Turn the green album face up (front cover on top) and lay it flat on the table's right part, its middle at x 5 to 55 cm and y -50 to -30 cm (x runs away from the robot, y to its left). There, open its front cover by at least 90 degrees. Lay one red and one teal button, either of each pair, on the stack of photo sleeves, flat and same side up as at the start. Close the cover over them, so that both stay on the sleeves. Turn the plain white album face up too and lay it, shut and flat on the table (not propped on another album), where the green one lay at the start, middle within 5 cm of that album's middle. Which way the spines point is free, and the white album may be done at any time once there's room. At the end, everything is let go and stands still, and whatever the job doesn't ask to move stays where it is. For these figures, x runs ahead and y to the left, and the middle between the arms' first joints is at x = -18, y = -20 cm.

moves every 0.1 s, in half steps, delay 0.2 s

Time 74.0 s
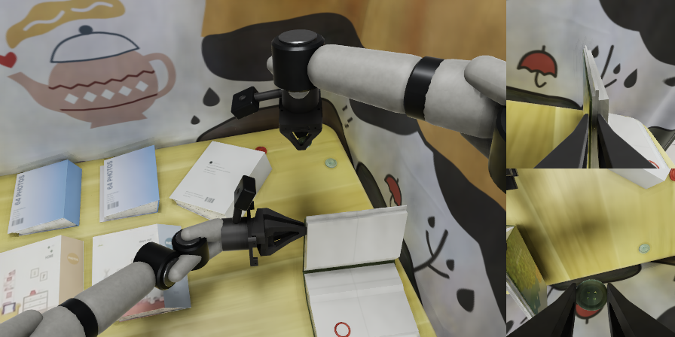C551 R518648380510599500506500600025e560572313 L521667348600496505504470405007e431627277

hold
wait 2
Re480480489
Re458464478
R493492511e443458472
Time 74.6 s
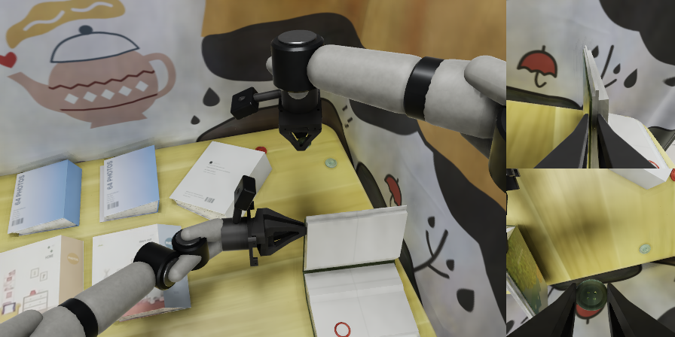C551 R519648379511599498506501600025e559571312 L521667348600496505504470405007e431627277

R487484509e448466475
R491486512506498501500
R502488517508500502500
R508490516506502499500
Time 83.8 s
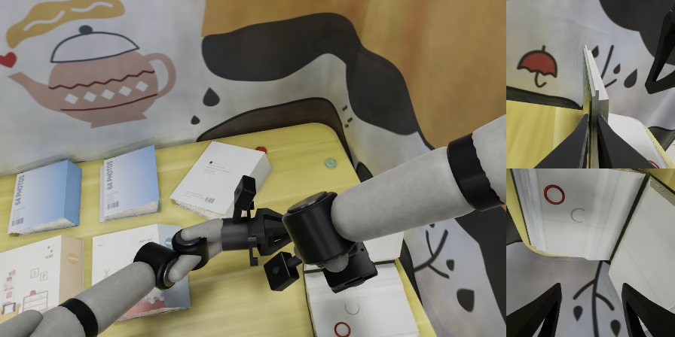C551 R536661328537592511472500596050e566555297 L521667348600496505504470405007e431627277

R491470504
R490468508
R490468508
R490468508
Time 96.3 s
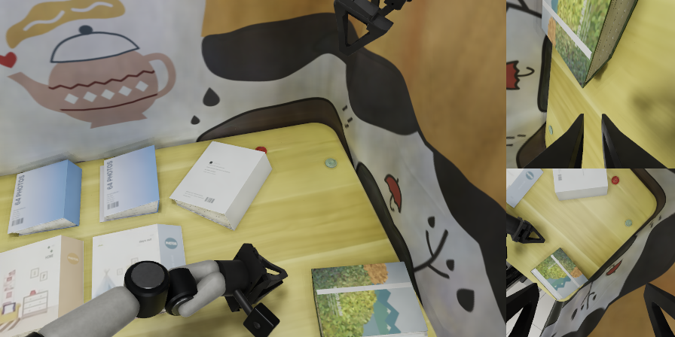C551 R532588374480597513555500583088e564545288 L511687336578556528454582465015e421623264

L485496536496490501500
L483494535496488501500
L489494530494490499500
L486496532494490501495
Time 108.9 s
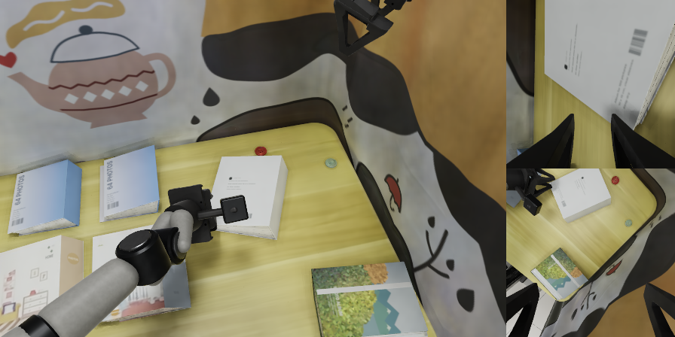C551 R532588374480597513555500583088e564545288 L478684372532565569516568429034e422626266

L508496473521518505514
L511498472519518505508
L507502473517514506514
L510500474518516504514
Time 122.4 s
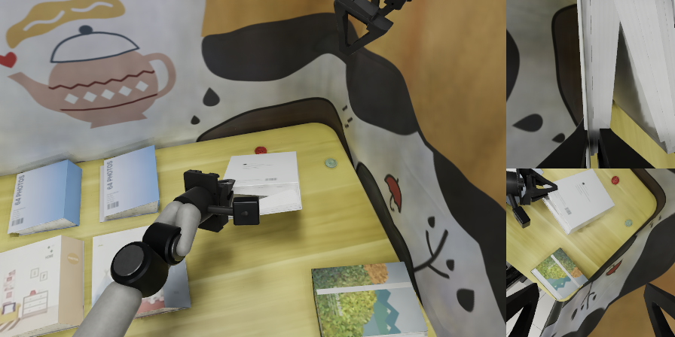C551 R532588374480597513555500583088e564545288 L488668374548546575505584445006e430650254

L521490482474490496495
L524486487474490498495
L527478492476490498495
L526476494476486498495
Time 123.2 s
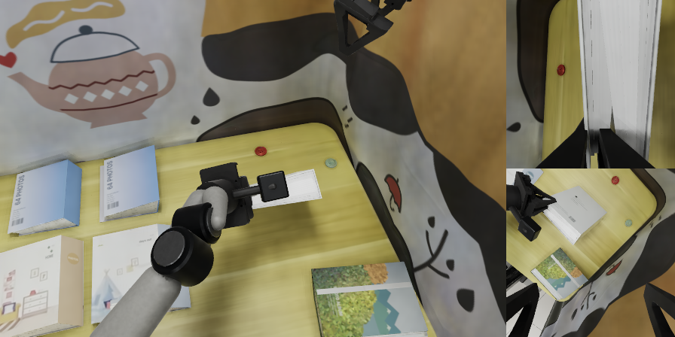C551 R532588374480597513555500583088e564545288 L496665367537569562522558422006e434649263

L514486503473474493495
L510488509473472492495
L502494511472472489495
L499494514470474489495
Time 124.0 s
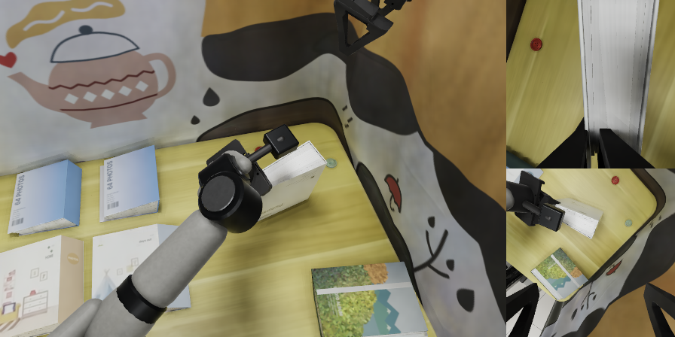C551 R532588374480597513555500583088e564545288 L498662370530585543554522419006e444641281

L492506517476494488495
L486506523474492488495
L494504515483496494495
L501502504490498498514
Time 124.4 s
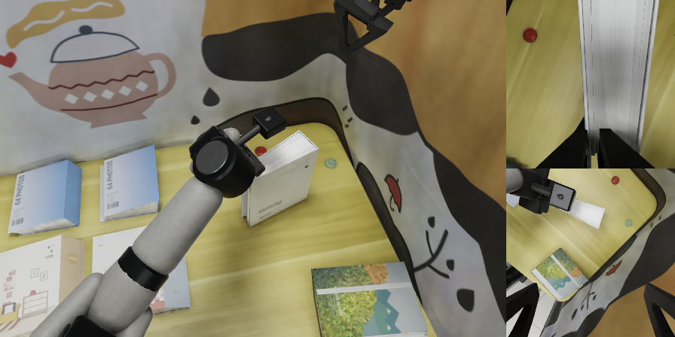C551 R532588374480597513555500583088e564545288 L496663374534589532560506420006e447636287

L503504495494500499511
L503502495497502497509
L502508492
L502510492
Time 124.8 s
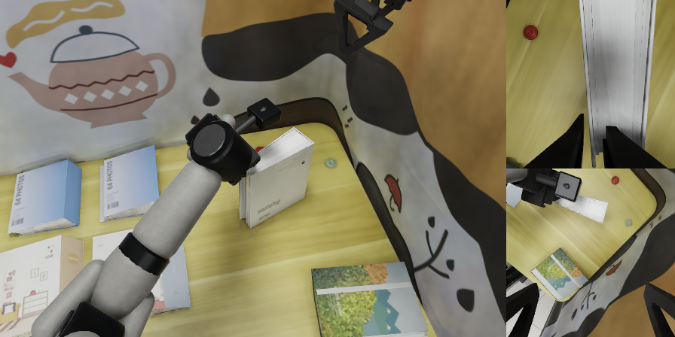C551 R532588374480597513555500583088e564545288 L496662376534589529561502421015e448633289

L501506496
L499494496495500503500
L499480498495500505500
L498468501497498505500
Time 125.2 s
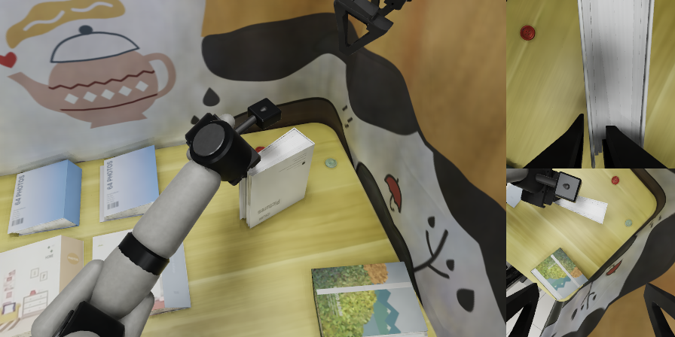C551 R532588374480597513555500583088e564545288 L496662376536589528560501420015e448633290

L498466501499498506500
L498480500
L500482498497500505516e493458513
L501480496494498507516e495450513
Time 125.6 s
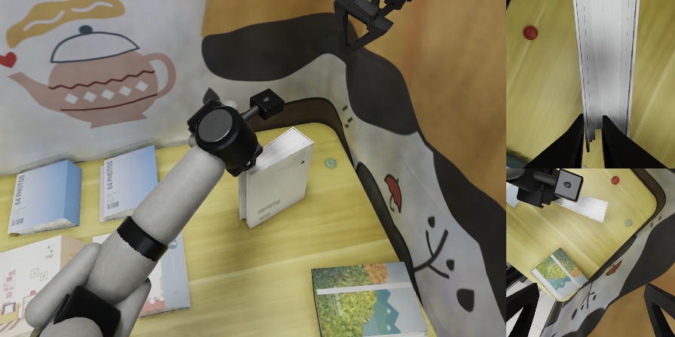C551 R532588374480597513555500583088e564545288 L496656376533591526560501420015e447626292

L502472500496498507510
L503478503499498506521
L509492498497500503520
L512498495498500501513
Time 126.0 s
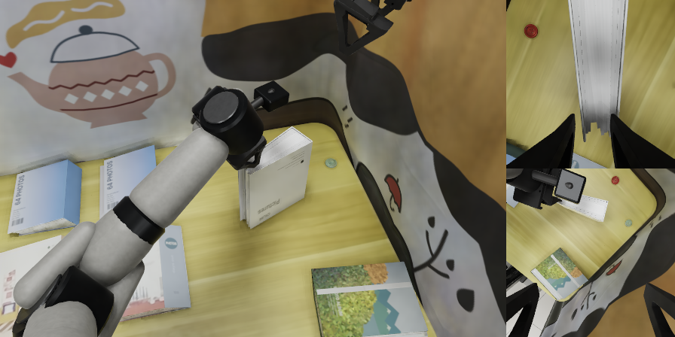C551 R532588374480597513555500583088e564545288 L497652375530593524561501421033e447619294

L509498498
L509498498500500502520
L509498498500500502520e503482505
L507496498500498502512
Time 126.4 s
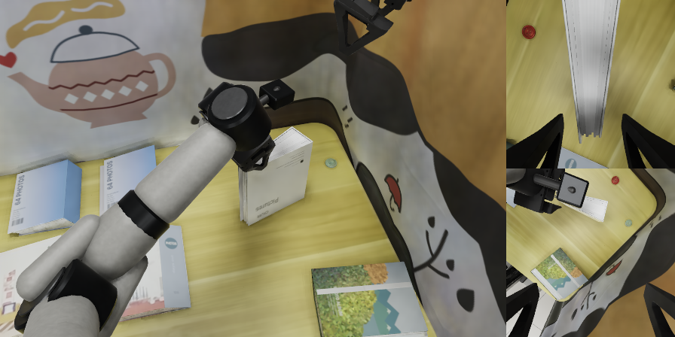C551 R532588374480597513555500583088e564545288 L499651375529593522561500420053e448617295

L502496500
L500498500499498504500
L502500499499500504520
L506496499499500504520
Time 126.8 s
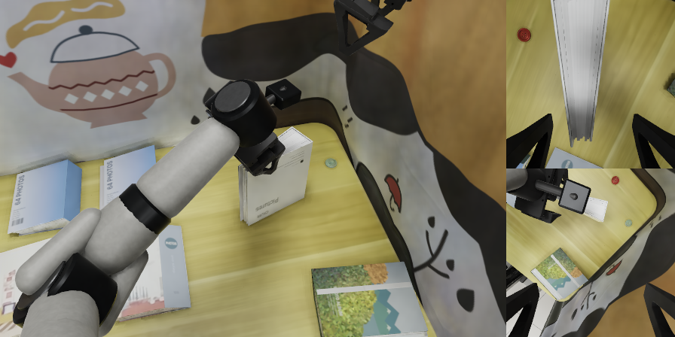C551 R532588374480597513555500583088e564545288 L501651374529593521560500420068e448615296

L509496498500498502513
L509496498
L506498499500500502500
hold
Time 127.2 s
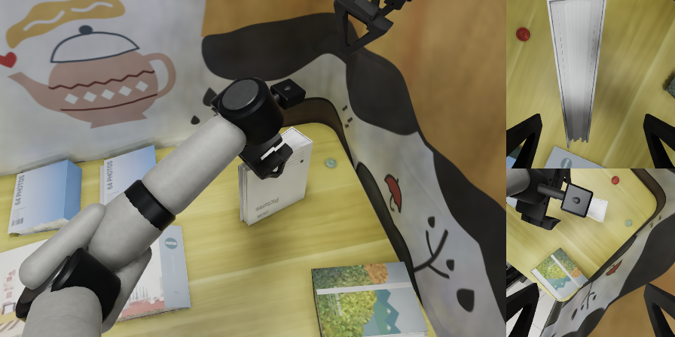C551 R532588374480597513555500583088e564545288 L502650373528594521561500420087e449614297

hold
hold
hold
L496510507500492502500
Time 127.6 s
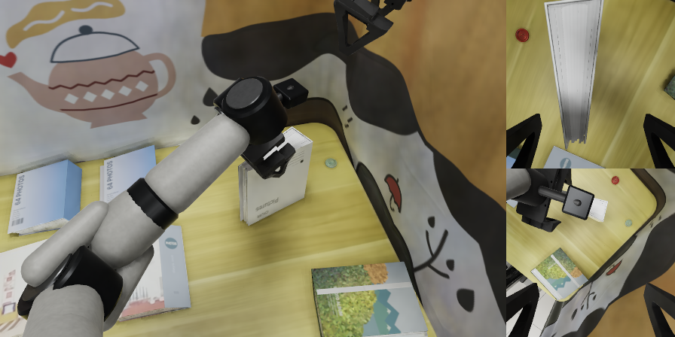C551 R532588374480597513555500583088e564545288 L503650373527594521560500420087e450613297

L492518515500484500500
L490522518502480500500
L490514514502484500500
L495514511500492500495
L502514507500498498495
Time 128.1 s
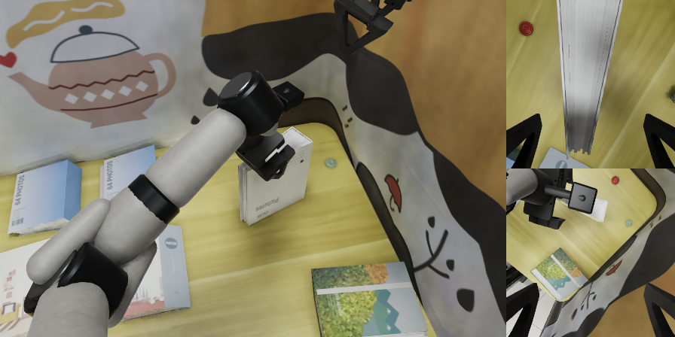C551 R532588374480597513555500583088e564545288 L502654375525594523567501426087e451613298

L502516507500498500495
L504516509
L504518509
L502516509
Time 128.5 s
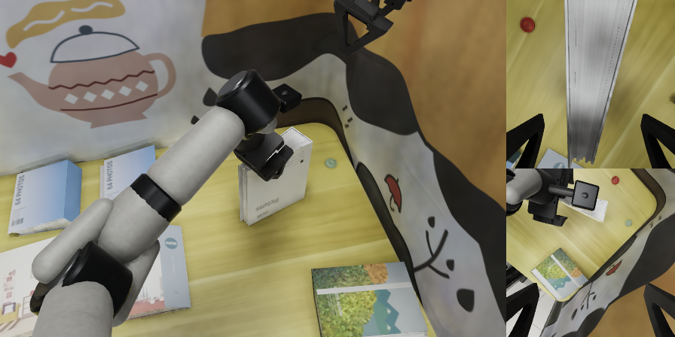C551 R532588374480597513555500583088e564545288 L502656376524594523569500428082e453614298

L498514508
L498512508504498501495
L500512508504498501495
L503512505502500499492
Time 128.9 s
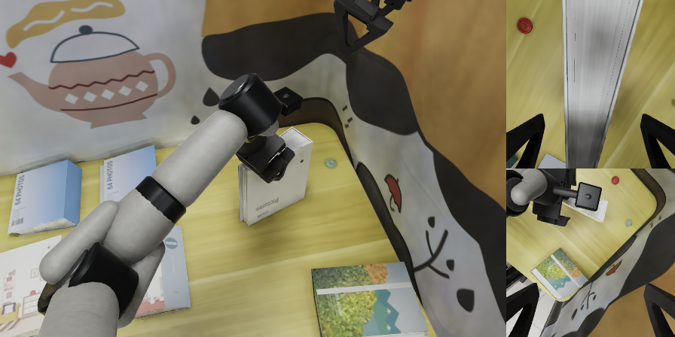C551 R532588374480597513555500583088e564545288 L503659377524594523569500428081e454615299

L502506507502500499495e500494502
L498508508e500490502
L499510506
L496504509
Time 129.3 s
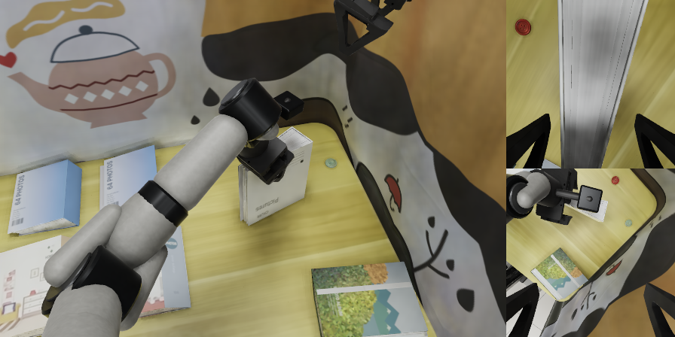C551 R532588374480597513555500583088e564545288 L504662378525594523570499428072e454616298

L499508506
L501510504
L501510504
L503510505
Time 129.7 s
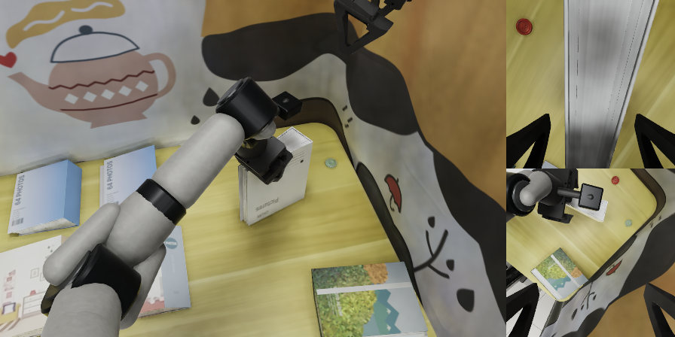C551 R532588374480597513555500583088e564545288 L503663379524594524570500429072e454616299

L501512504
L501508504501500502495e501492502
L499506504501500502495e500490502
L500500502500500500492
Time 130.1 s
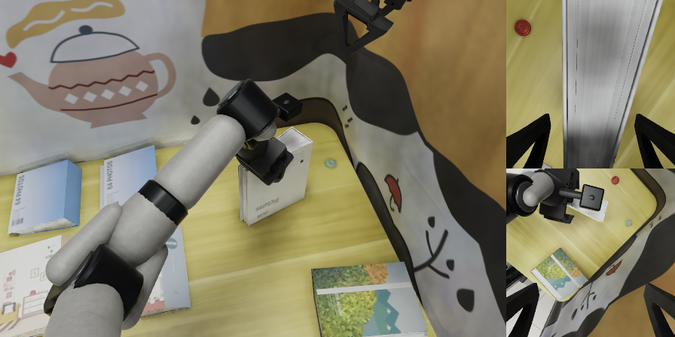C551 R532588374480597513555500583088e564545288 L504664379525594524570500429071e455616299

L499494506502500500492
L499498504502500500492
L499500504502500499492
L500500502502500499492
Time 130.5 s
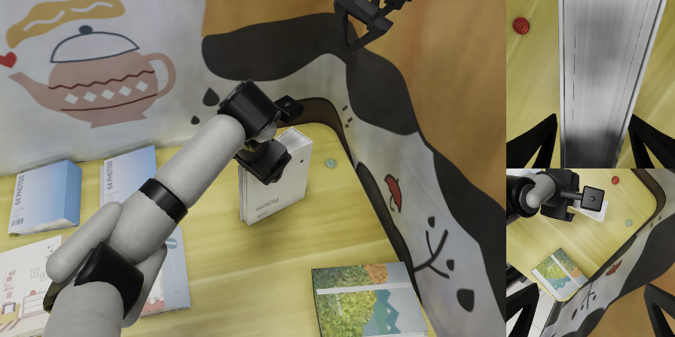C551 R532588374480597513555500583088e564545288 L504665379524594523570500429059e455615299

L502500500500500500492
L502500499500500500492
L500500498500500500492
L498502500500500500492
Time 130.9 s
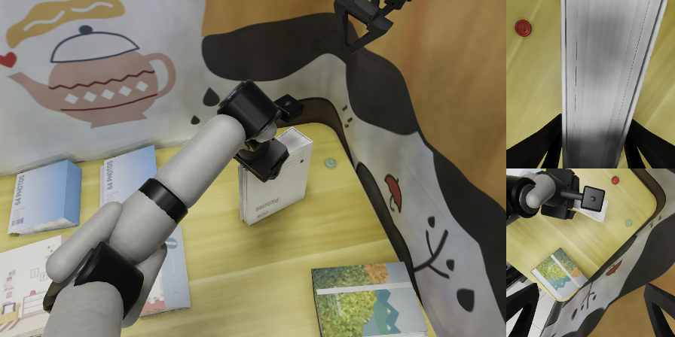C551 R532588374480597513555500583088e564545288 L504665379524594524570501428047e455615299

L500500500500500500492
L500500500500500500492
L500500500500500500492
L500500500500500500492
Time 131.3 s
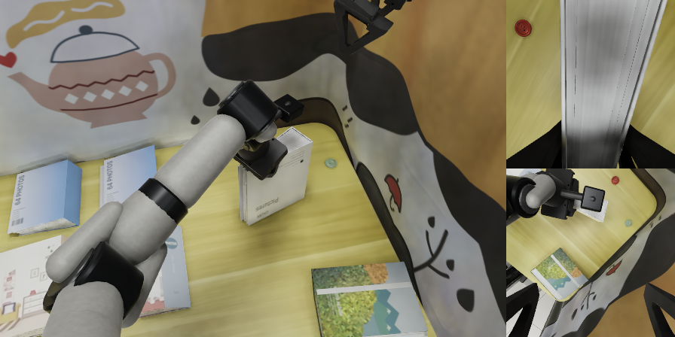C551 R532588374480597513555500583088e564545288 L504665379524594524570501428035e455615299

L500500500500500500492
L500500500500500500492
L500500500500500500492
L500500500500500500492
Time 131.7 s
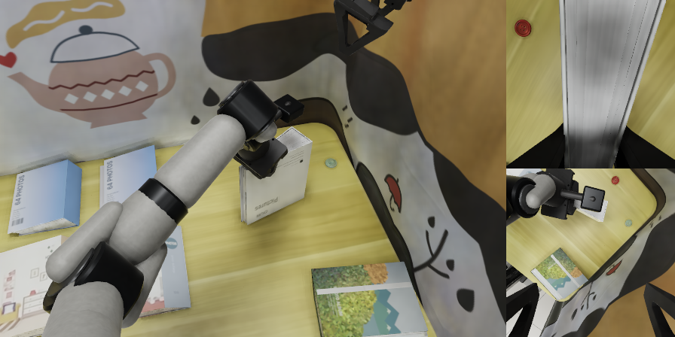C551 R532588374480597513555500583088e564545288 L504665379524594524570501428028e455615299

L500500500500500500495
L500500500500500500506
hold
hold
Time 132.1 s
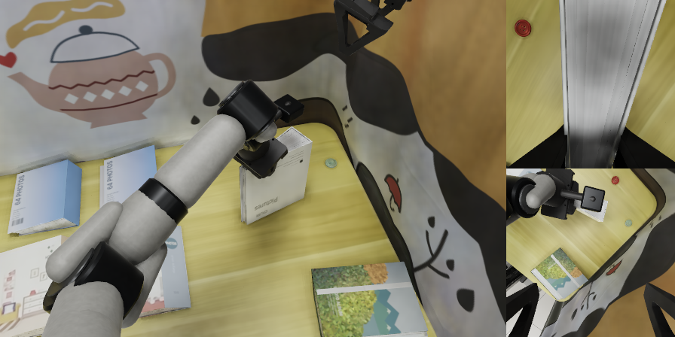C551 R532588374480597513555500583088e564545288 L504665379524594524570501428027e455615299

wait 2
L499488496497496497500
L496478491495494495500
L496468489494492492500
L498464491496492493500
L498464493496492493500
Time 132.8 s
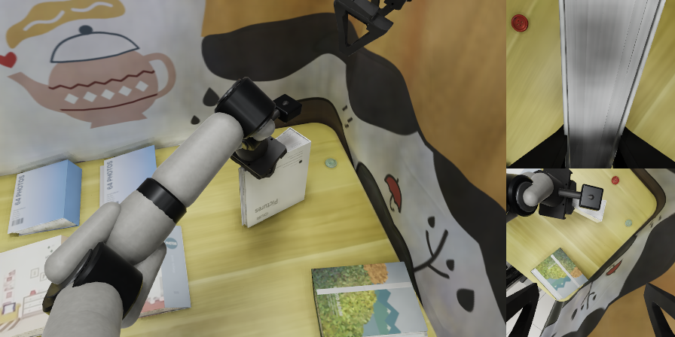C551 R532588374480597513555500583089e564545288 L504663378525594522572497430027e455615299

L499470494495494495500
L495478486491492487500
L488480481486488482500
L481484485487490485500
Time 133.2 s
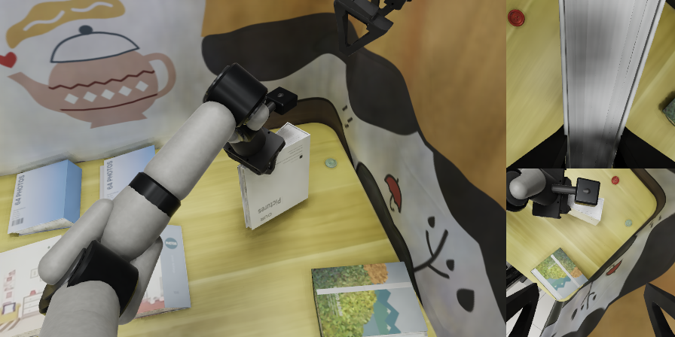C551 R532588374480597513555500583089e564545288 L504659375530593519574489434027e453614299

L479492485485490484500
L485492478483490477500
L488492483486492482500
L484500482486492482500
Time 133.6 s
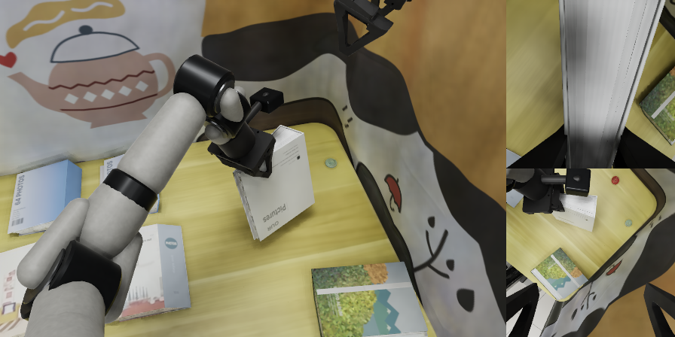C551 R532588374480597513555500583089e564545288 L503657371542590511576472441027e450613298

L485504478484490480500
L487504478486490480500
L487508478488490483500
L490510475486490480500
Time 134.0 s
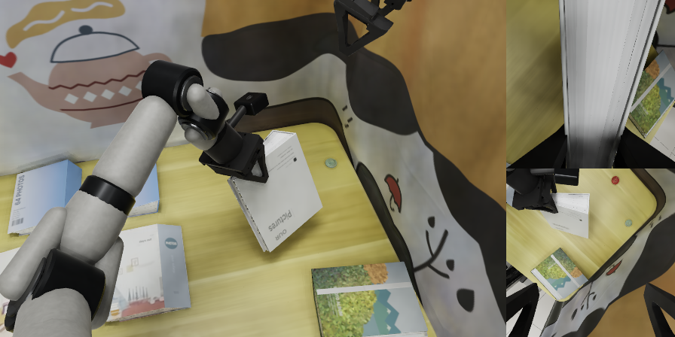C551 R532588374480597513555500583089e564545288 L501656367553585505574457448027e446614295

L488510474487488478500
L492504484493492486500
L494504484495492488500e468488480
L494502480495488488500e455472473
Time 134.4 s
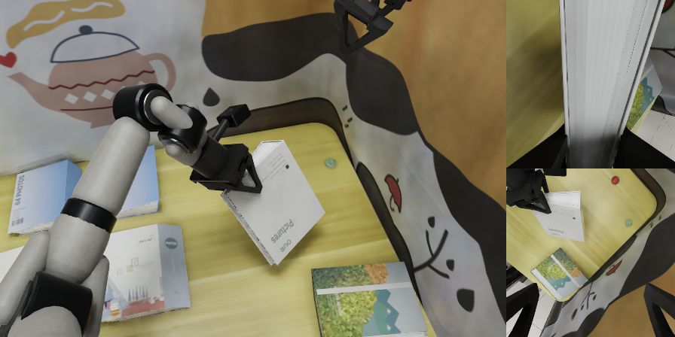C551 R532588374480597513555500583089e564545288 L498659362563578502571444458027e441619292

L488498481495482486500
L478502491498482493500
L489504485496482491500e458470467
L494506480498478489500e454462460
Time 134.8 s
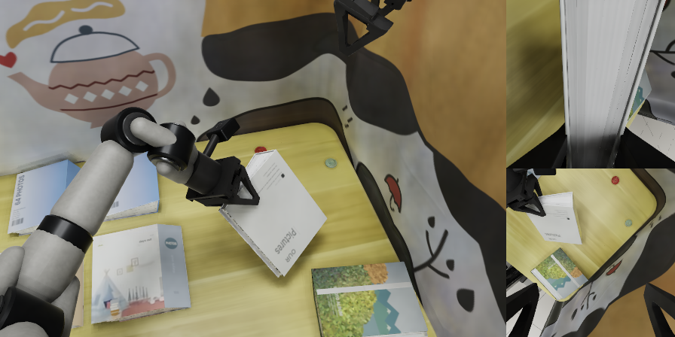C551 R532588374480597513555500583089e564545288 L497661358568573505570437467027e434618286

L489498479500476490500
L480494489501470494500
L488504483499470494500e463464456
L493510478498476493500e470458462
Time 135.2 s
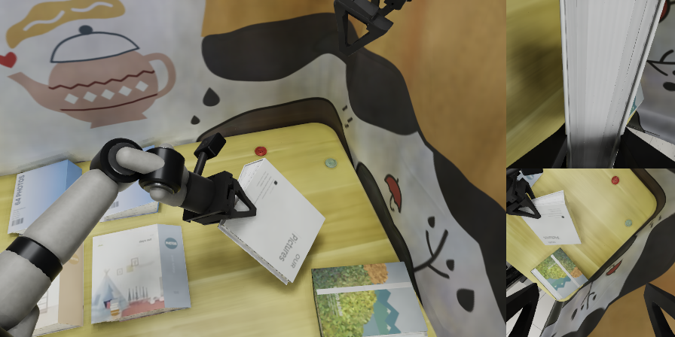C551 R532588374480597513555500583089e564545288 L496662354571569514570432479027e426614279

L491506479500476492500
L487490495504470491500
L491498487501474494500e481466467
L491516479499476494500e485464470
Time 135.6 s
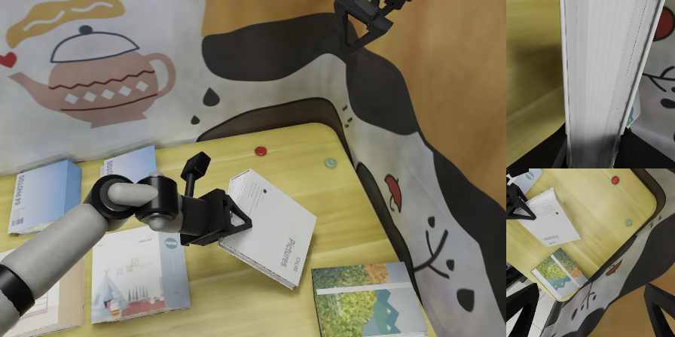C551 R532588374480597513555500583089e564545288 L494665349570566527570429492027e420609271

L490508483502474492500
L490490498506474491500
L490504491504478491500
L487520487500482490500e492490475
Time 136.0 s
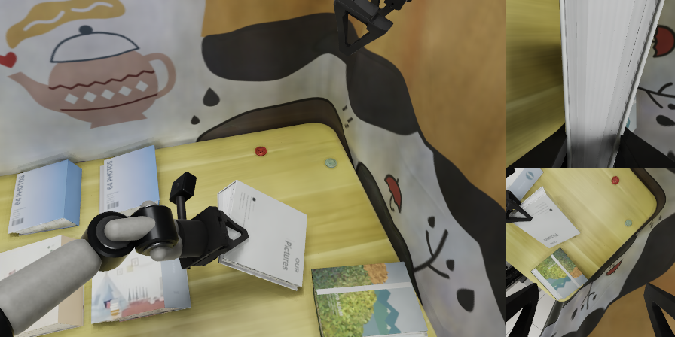C551 R532588374480597513555500583089e564545288 L493668345567563539567426505027e417605264

L488524483501482488500e493492478
L487512493505484489500
L486504507507490489500
L492516500505498487500
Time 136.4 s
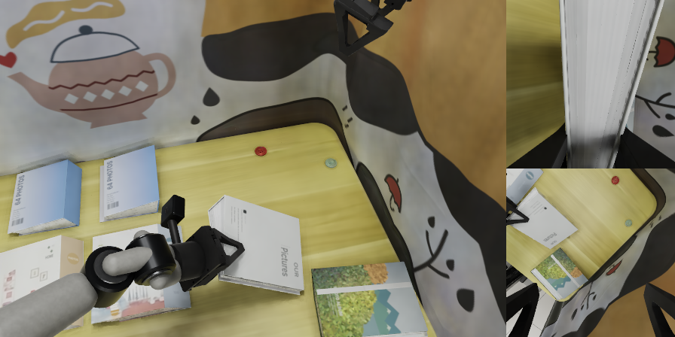C551 R532588374480597513555500583089e564545288 L491673341566559547561422514027e415604259

L488524499505498487500
L487518503504498491500
L486516505504500491500
L488518507506500491500
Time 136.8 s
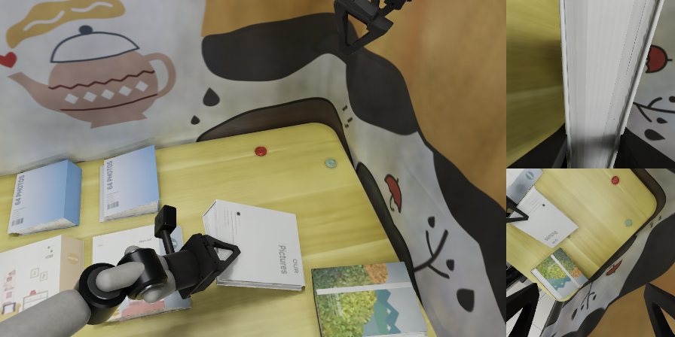C551 R532588374480597513555500583089e564545288 L490676341569552551553416514027e414606257

L489524504505500489500
L492520498504500491500
L487522495502504500520e498518493
L481524491500506508520e498514493
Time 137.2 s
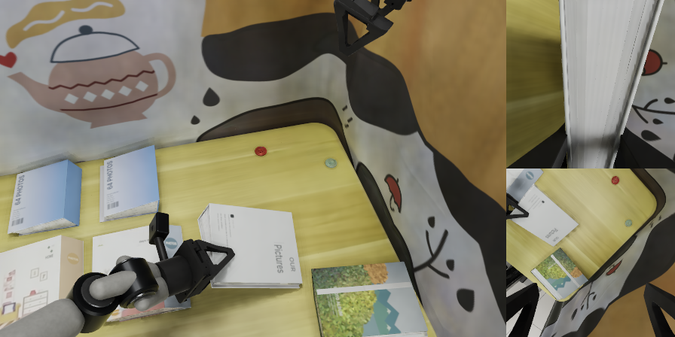C551 R532588374480597513555500583089e564545288 L487679342572545553547412511027e414609256

L485518492499504506513
L487520493498504508523
L486524497500506510522
L488528497500506510530
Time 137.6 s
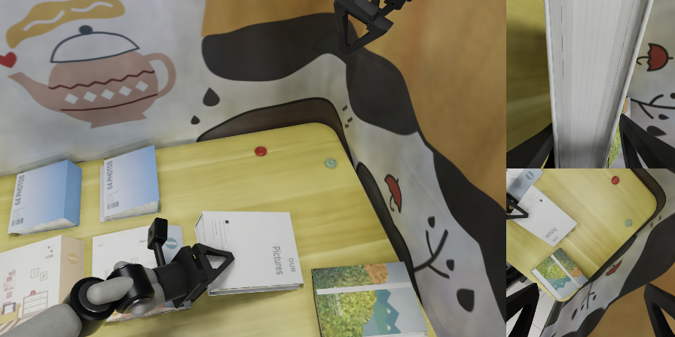C551 R532588374480597513555500583089e564545288 L486683340573546551548413510049e414611255

L495526497498506508519
L490518489492504515513
L479514485489502520500
L477504486489502520500
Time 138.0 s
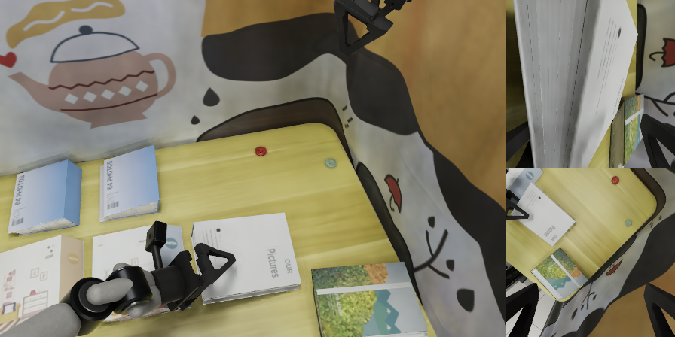C551 R532588374480597513555500583089e564545288 L484688339571552548554417510083e414612256

L480488489494504517500
L478482489496506516500
L478478489496506516500
L481486491497504512500
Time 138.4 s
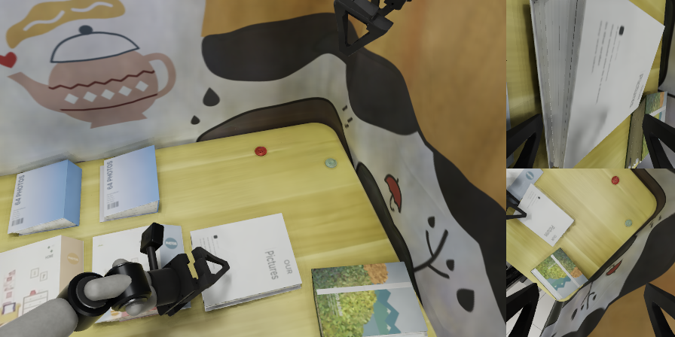C551 R532588374480597513555500583089e564545288 L480689337564563543565425514085e414609256

L490482491501504506500
L490478491503506505500
L490472491507508506500
L487470495509510506500
